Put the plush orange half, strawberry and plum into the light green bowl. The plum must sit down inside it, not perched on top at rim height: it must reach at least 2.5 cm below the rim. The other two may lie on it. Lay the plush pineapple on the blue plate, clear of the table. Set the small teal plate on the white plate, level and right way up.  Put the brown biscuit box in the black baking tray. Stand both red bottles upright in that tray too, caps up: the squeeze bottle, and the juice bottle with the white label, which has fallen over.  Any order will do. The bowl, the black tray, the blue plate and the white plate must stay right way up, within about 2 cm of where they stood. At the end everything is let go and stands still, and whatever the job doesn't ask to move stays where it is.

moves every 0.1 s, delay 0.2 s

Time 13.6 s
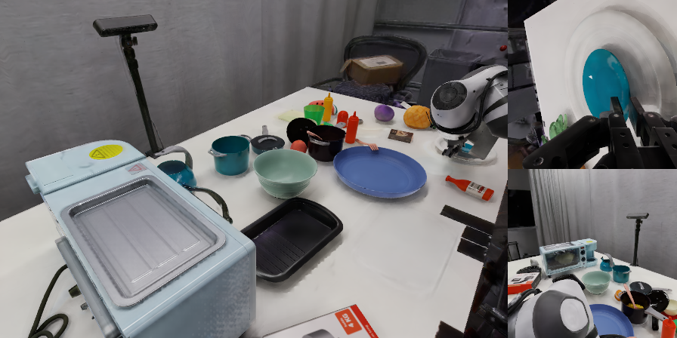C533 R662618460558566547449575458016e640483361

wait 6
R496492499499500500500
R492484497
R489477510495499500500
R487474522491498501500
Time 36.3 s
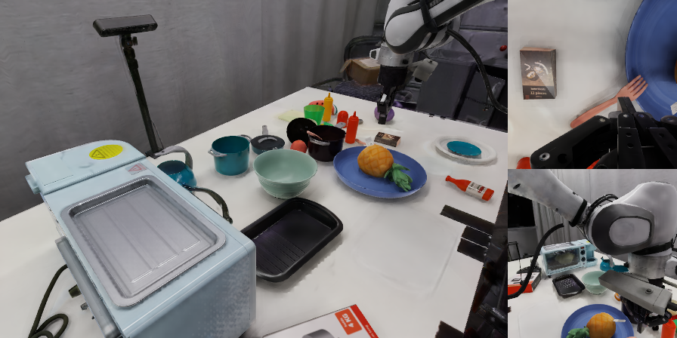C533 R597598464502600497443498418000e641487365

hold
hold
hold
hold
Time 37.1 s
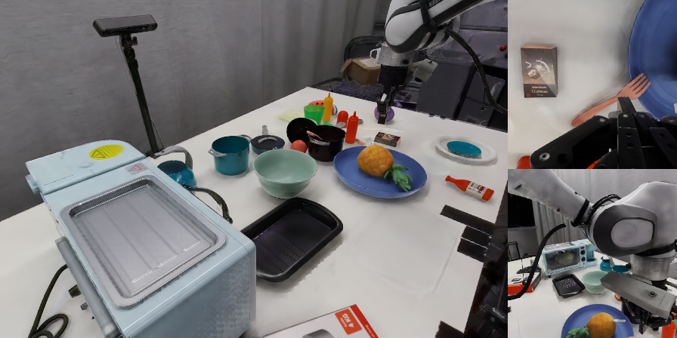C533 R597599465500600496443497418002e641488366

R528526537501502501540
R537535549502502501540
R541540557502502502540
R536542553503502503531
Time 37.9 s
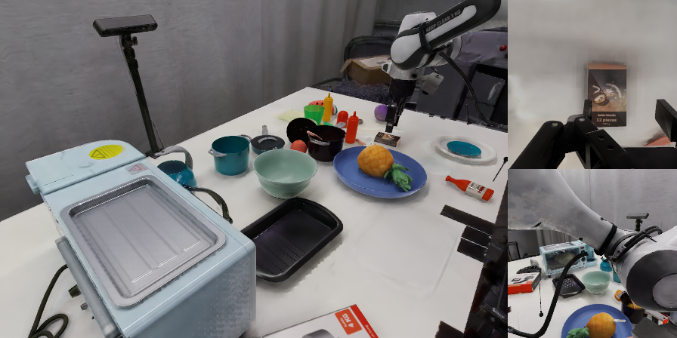C533 R615614483500600497441498420067e644503377

R497508511
R497501509
R498498508
R499498506
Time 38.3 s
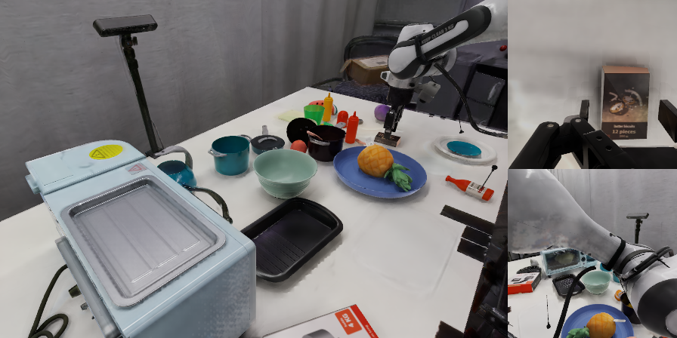C533 R616620486499600497441497419070e645509380

R499500505
R500501503
R500502501
hold
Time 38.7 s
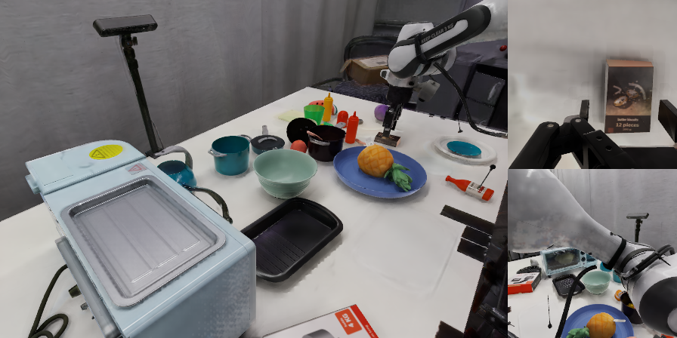C533 R615620487499600499441498419070e645510380

hold
hold
hold
hold
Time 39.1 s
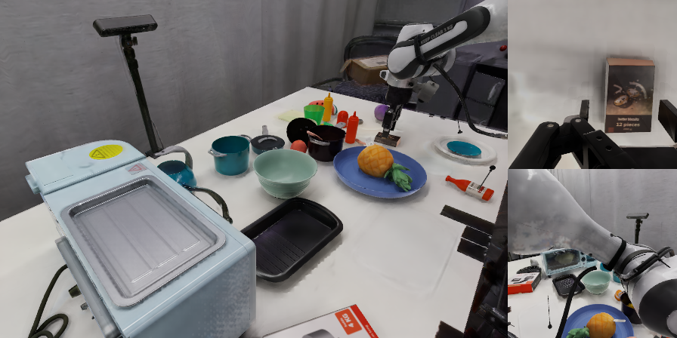C533 R615620487499600499441499419070e645510380

hold
hold
hold
hold
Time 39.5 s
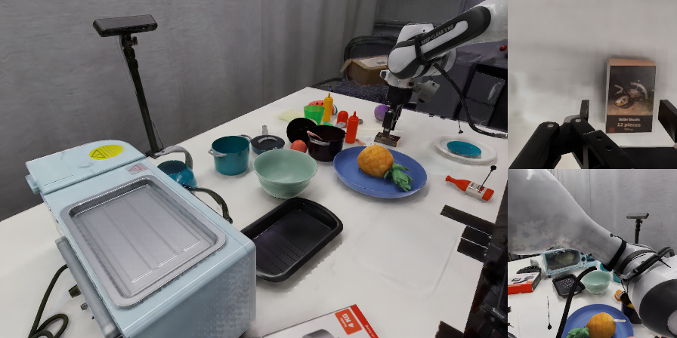C533 R615620488499600499441499419070e645510380

hold
R499503496
R499505493501500499500
R499509493
R500512492
R500512493
R501511494
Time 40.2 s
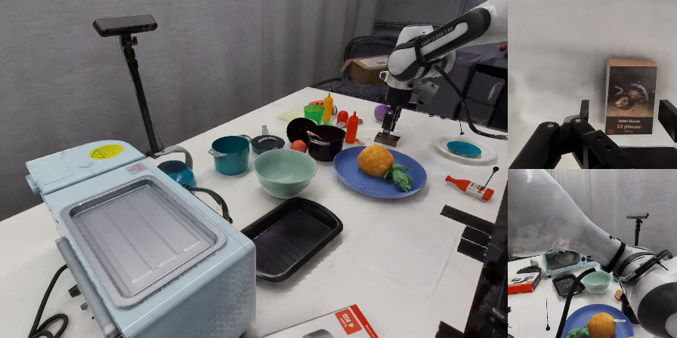C533 R615621487499600500442499419070e645510380

R501508496
R501504496
R501502497
R501500497
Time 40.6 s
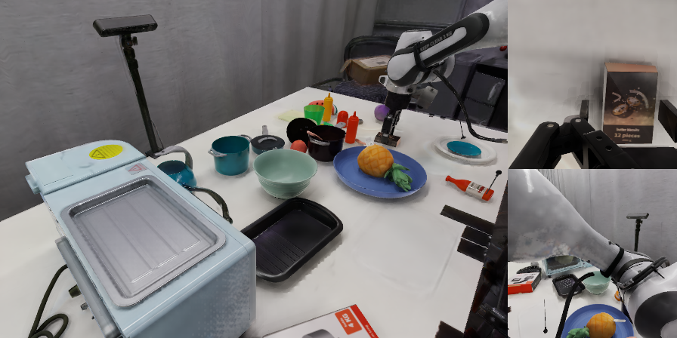C533 R615625487499600500442499419070e645511381

R501500497
R501500497
R501500497500501499460
R501500497500501499460
R501499497500500499460
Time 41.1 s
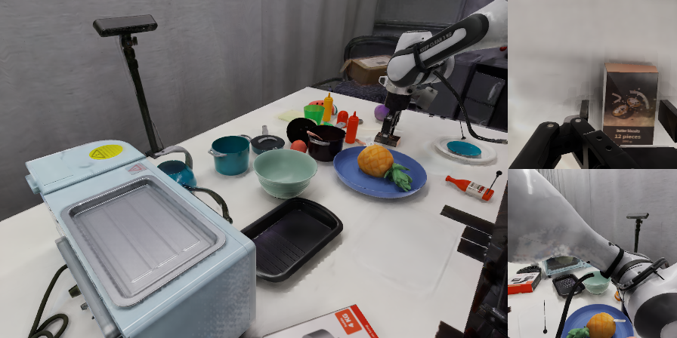C533 R615625487499600500441499419068e645511381

R502498498500500499460
R502497498500500499460
R502497498500500499460
R501498498500500499460
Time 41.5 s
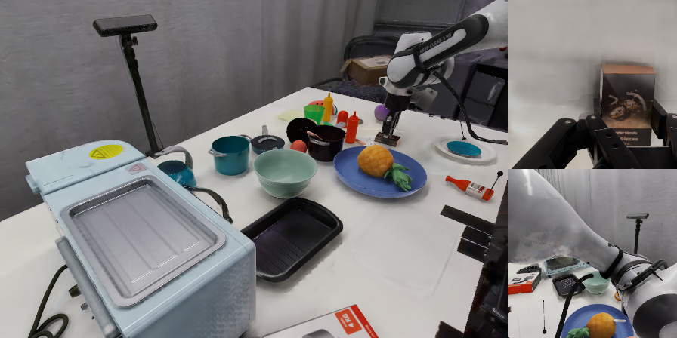C533 R615625486499600500441499419047e645511381

R501498499
hold
hold
hold
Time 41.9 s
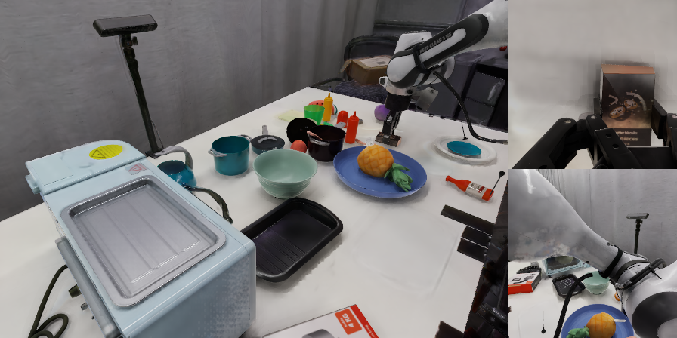C533 R615625486500600500441500419047e644510380

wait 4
R499489500
R499477499
R492459491499501500490
R485446481498502500490
R470443462497504500490
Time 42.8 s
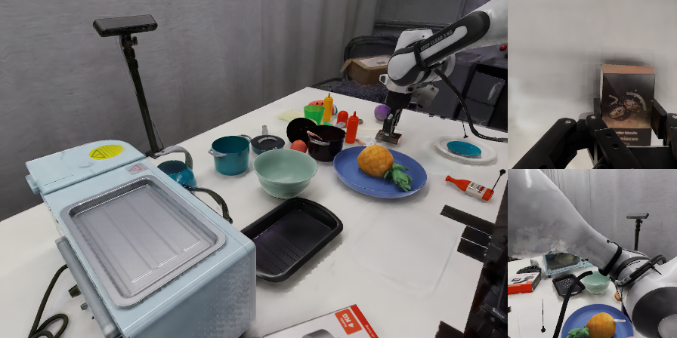C533 R615622487500600501441501419047e644508379

R457446447497504501490
R449455433496504501490
R447462426496504500490
R449469422497504500490
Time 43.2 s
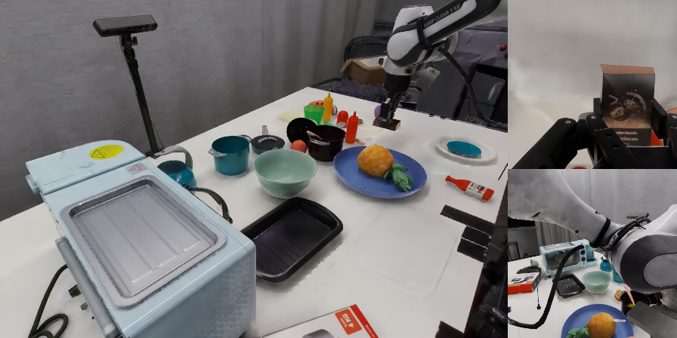C533 R606606480501600502438502421047e642497373

R450473422497504500490
R452477422498504501490
R452480423499504501490
R453483424500504501490
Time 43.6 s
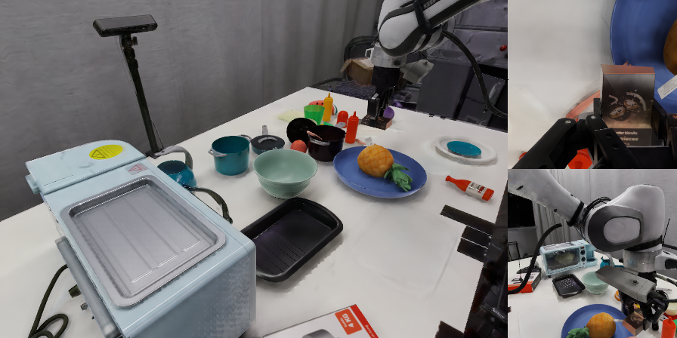C533 R589597460502600500436501423047e637484361

R453485424500503501490
R452488424
R452489424501502501490
R452493425
